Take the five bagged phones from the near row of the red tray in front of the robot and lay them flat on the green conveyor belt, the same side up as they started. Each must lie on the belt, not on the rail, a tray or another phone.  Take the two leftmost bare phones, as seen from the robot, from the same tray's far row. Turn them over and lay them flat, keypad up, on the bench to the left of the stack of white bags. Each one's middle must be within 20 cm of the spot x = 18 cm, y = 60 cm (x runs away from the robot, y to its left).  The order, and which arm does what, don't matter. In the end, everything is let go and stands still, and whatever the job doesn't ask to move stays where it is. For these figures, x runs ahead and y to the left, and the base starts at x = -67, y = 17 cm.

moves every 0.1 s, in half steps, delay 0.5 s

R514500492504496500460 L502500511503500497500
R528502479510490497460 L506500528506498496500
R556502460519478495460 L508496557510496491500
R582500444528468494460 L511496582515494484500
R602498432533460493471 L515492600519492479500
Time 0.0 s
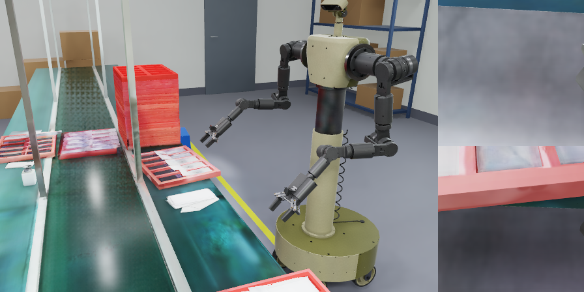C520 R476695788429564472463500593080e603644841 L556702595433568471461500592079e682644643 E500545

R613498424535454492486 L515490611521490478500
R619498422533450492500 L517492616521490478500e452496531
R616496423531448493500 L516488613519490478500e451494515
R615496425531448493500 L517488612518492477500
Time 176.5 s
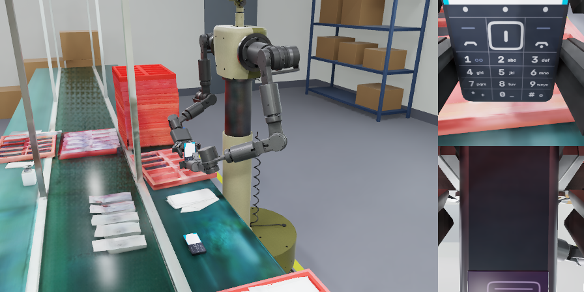C520 R466670685533527410594500534068e488630810 L464680689467528590594500534055e556625606 E500545

R492492523 L509492474
R482486549 L518490443
R476480572 L528488416
R476482572 L533500395491500497490
R477482564 L536510381481500493490
R484488545 L537520377474500491490
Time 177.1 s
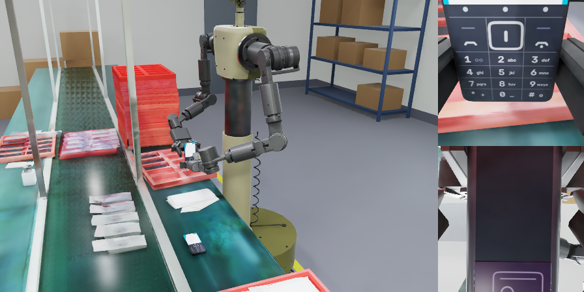C520 R465669686532527409594500534070e488630812 L465679688468528590594500534055e557624604 E500545

R490494528 L536526377470500489490e528458453
R495498513 L536528375464500489490e526458456
L536528377462500488490
L536524375460502486490
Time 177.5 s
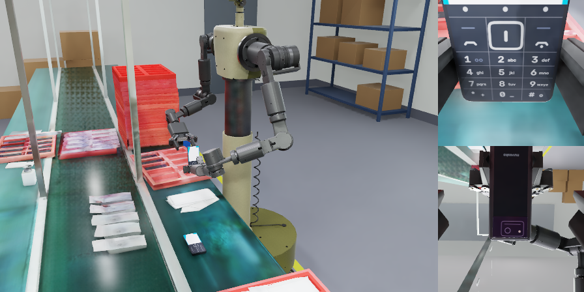C520 R461665700532527409594500534070e487631821 L471679669468533589594500534055e562619596 E500545

L537520373457502485490
L535520372454502486490
L537518373454502486490
L538514371452502485490e508458473
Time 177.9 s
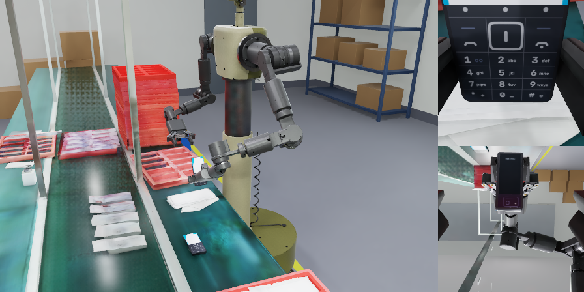C520 R458664705532527409594501533070e486631825 L479684642472556578594500534055e568609585 E500545

L536514370452502485490e501468479
L537514373455502484490
L537514373457500485490
L534512374459500485490
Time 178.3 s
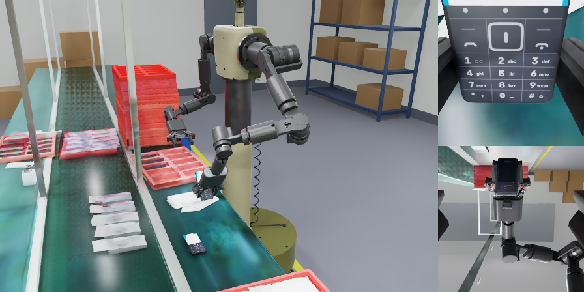C520 R458664705532527409594500533070e486631825 L487688615480581556594500533055e570596574 E500545

L534512374460502486490
L532516375464502487490
L533520378468502489490
L525538407473500492490
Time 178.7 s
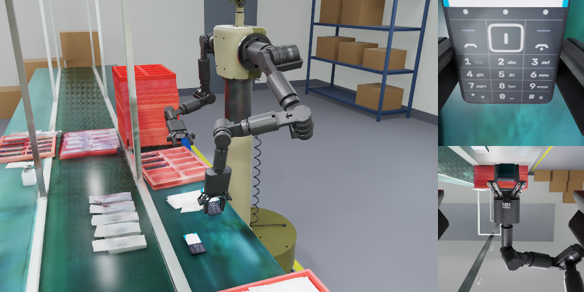C520 R458664705532527409594500533070e486631825 L495692587492597525594500533055e570589569 E500545

L520556433477500492490
L511558464489500496490
L501554485
L499538496
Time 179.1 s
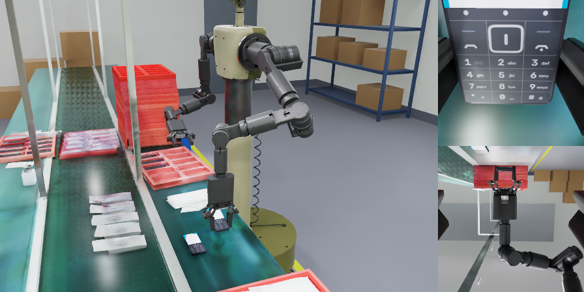C520 R458664705532527409594500533070e486631825 L502695560502600496595500532055e568587568 E500545

L500522500
L499510502
hold
hold
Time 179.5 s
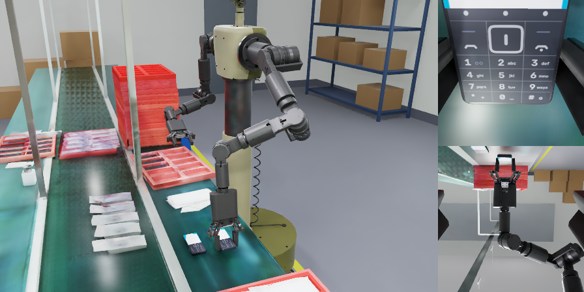C520 R458664705532527409594500533070e486631825 L507706547506598483594499533055e566592570 E500545

hold
L499500497500502500522
L498500499500502500522
L500500500500500500519
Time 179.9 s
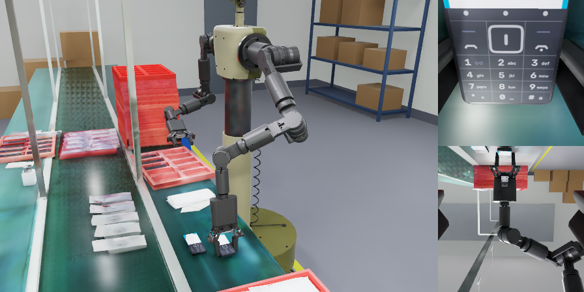C520 R458664705532527409594500533070e486631825 L507711547506598483594500533055e565595572 E500545

L500500500500500500507
hold
hold
hold
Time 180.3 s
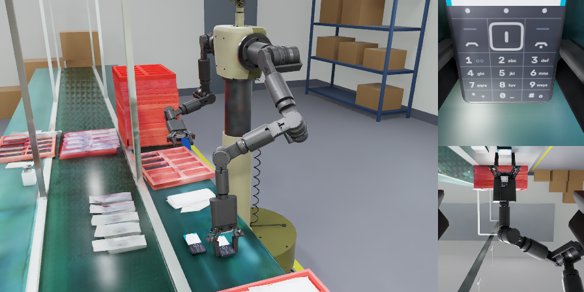C520 R458664705532527409594500533070e486631825 L506711547506598483595500532063e565595572 E500545

L499482496
L498466495
L496442488
L495424483
L497440486
L496464492
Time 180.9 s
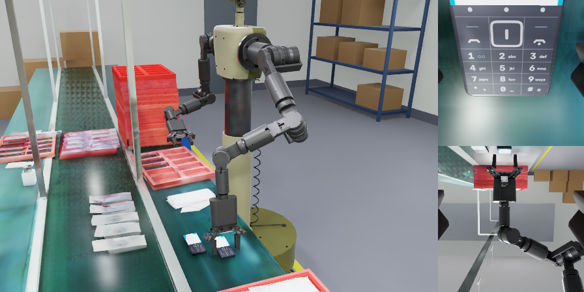C520 R458664705532527409594500533070e486631825 L507710547506598483595500532075e565594571 E500545

L497484497
L499496497
hold
hold
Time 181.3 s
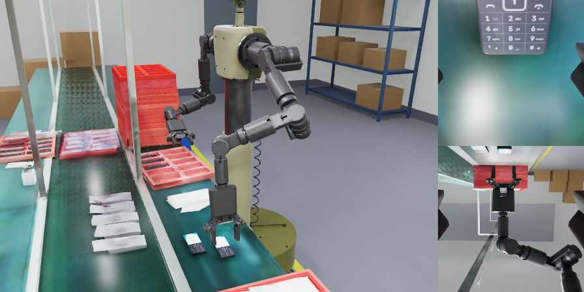C520 R458664705532527409594500533070e486631825 L505698544506598483595500532075e566588568 E500545

hold
hold
hold
hold
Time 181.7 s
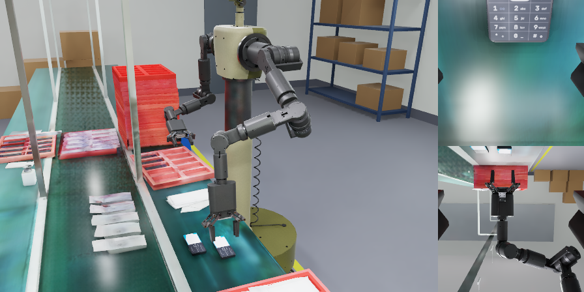C520 R458664705532527409594500533070e486631825 L505695544506598483595500532075e566585567 E500545

hold
hold
hold
hold
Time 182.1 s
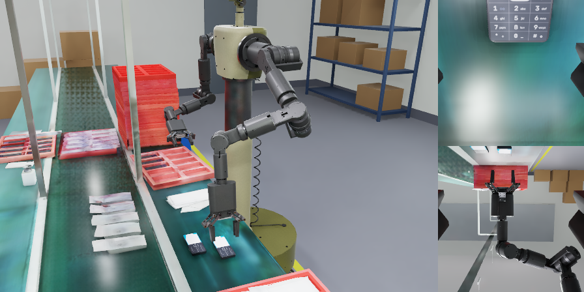C520 R458664705532527409594500533070e486631825 L505695544506598483595500532075e566585567 E500545

hold
hold
